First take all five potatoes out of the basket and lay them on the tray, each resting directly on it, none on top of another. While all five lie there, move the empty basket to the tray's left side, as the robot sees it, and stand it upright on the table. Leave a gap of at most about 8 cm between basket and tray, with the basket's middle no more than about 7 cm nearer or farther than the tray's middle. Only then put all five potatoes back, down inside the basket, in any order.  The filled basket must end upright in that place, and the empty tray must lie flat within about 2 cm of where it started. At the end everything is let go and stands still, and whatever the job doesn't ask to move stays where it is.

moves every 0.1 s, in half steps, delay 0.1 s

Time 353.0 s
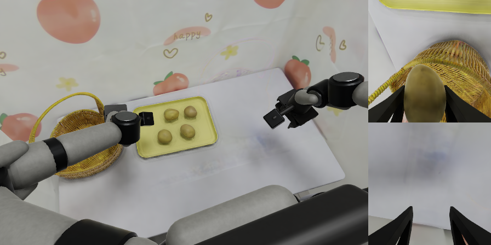C562 R580670338500600501451499587043e611565273 L435676337462587532507538408042e425585262

L351502485505524529490
L351512497497524527490
L379526513487526519490
L409538519481526512490
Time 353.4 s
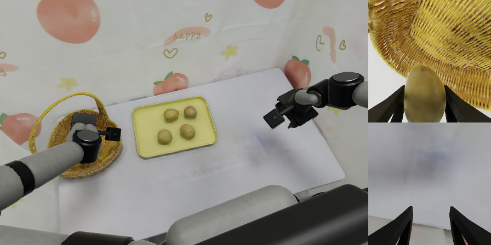C562 R580670338500600501451499587043e611565273 L407680336455580540483536408042e423582255

L448554527472526507490
L483572532464526500490
L505562534471522498490
L506552525479516499490
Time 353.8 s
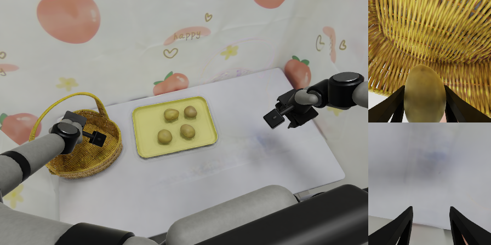C562 R580670338500600501451499587043e611565273 L400691342459586531465516408042e424587261

L503546510485508499490
L497536508492504499490
L496524505
L494518504
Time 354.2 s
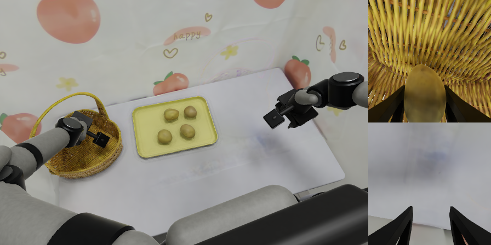C562 R580670338500600501451499587043e611565273 L400699344461588526461510408042e426593267

L495508502498500499514
L497502503500500500514
L497498501500500500512
hold
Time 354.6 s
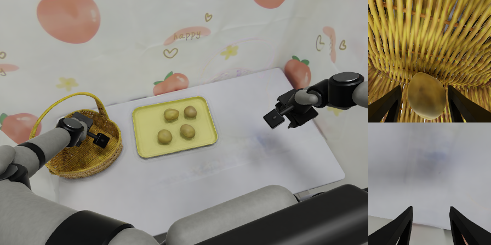C562 R580670338500600501451499587043e611565273 L400701344461589525461509408054e427594268

hold
hold
hold
hold
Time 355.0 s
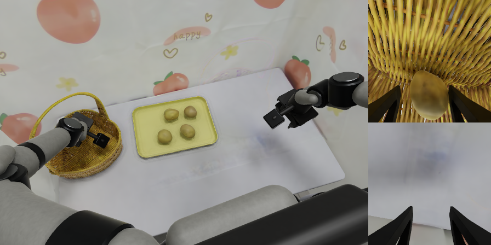C562 R580670338500600501451499587043e611565273 L400701344461589525461509408054e426593267

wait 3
L503486497502500501500
L509472493
L507456492507498504500
L491448489513496506500
L481444481516494508500
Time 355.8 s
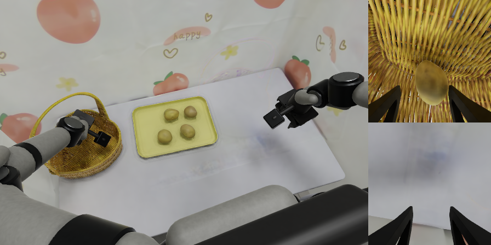C562 R580670338500600501451499587043e611565273 L402694344460587530460513409054e425589264

L476440479523492508500
L498442476520492505500
L521446471515492501500
L564454467507492492505
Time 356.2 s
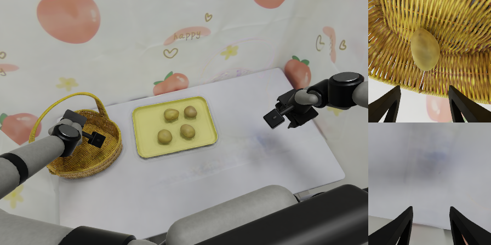C562 R580670338500600501451499587043e611565273 L404682339456581539464524410055e424581256

L590458465502492488505
L615470472493492483506
L628480479486490478500
L635492494483492477500
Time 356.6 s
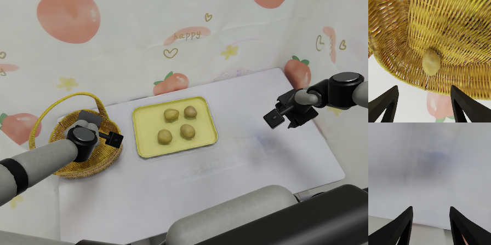C562 R580670338500600501451499587043e611565273 L426677333464588531472521406061e425577255

L644500507483494477500
L647510517481494476500
L647520515479494476500
L646532512476494477500
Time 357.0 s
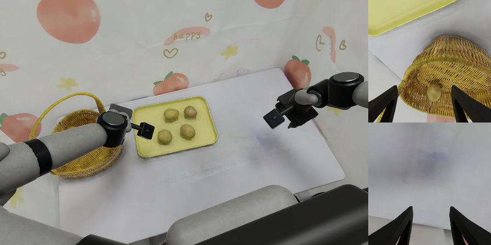C562 R580670338500600501451499587043e611565273 L454678337478596518479513403061e429580265

L643536513478496478500
L624528513481496481500
L612522507484496484500
L582510501490496492500
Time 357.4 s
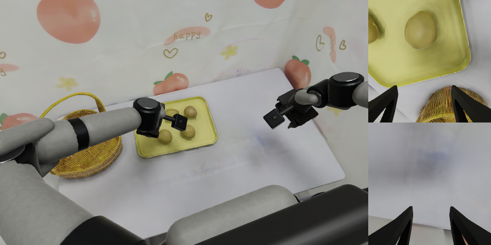C562 R580670338500600501451499587043e611565273 L475682340488599508482506402061e433587276

L561502496493498496500
L529498495e507516511
L510500497e499512502
L502502494
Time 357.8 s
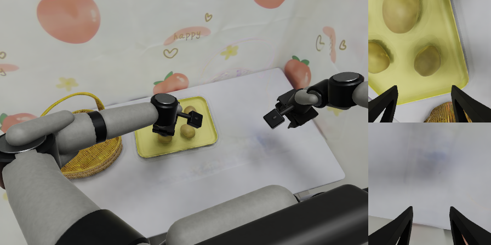C562 R580670338500600501451499587043e611565273 L483682340490599505483503402061e437590281

L500502494
L500500494
L500500494
L500502494
L499502496
